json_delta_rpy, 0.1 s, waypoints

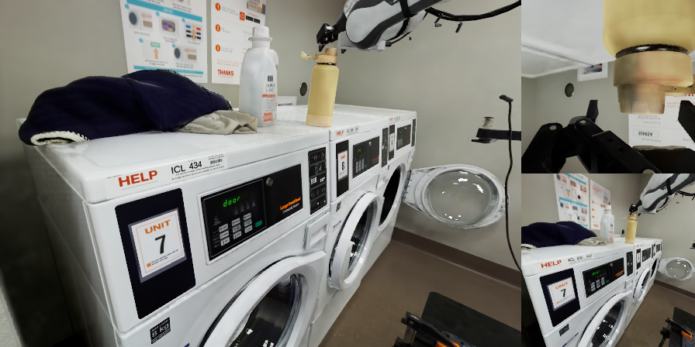R 650 -425 258, 68 -57 -46, 64 77 0, 74. Camera 207 445 136, 60 -73 -34, -76 -65 6

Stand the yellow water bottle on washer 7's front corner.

{"arm": {"position": {"x": 2.3, "y": -0.5, "z": -0.6}, "rotation": {"roll": 0.2, "pitch": 0.1, "yaw": 0.1}}}
